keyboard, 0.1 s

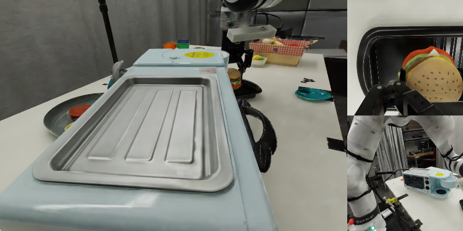R 187 252 682, 2 100 -1, -96 2 -28, 71. Camera 315, -2 49 87, 100 4 0

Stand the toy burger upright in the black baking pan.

> f4 x40
